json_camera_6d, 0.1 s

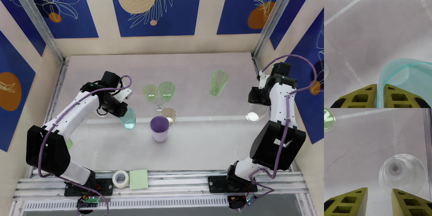R 417 -35 935, 5 16 99, 99 13 -7, 25. L -181 15 946, 21 28 93, 84 43 -32, 5. Camera 948, -2 -51 -86
{"right": {"position": [0.417, -0.035, 0.935], "rotation": [0.144, -0.978, 0.153, 0.988, 0.134, -0.070], "gripper": 0.025}, "left": {"position": [-0.181, 0.015, 0.946], "rotation": [0.498, -0.855, 0.144, 0.840, 0.435, -0.325], "gripper": 0.005}}

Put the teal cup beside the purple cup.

{"right": {"position": [0.442, -0.024, 0.914], "rotation": [0.134, -0.981, 0.140, 0.991, 0.129, -0.043], "gripper": 0.025}, "left": {"position": [-0.149, -0.008, 0.949], "rotation": [0.515, -0.853, 0.079, 0.820, 0.464, -0.335], "gripper": 0.000}}
